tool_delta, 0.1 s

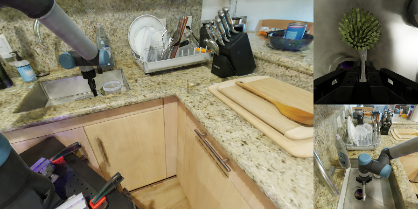R -416 446 860, 1 100 0, 36 0 -93, 7. Camera 509, -3 54 84, 100 6 0

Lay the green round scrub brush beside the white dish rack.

R526502468501503518493
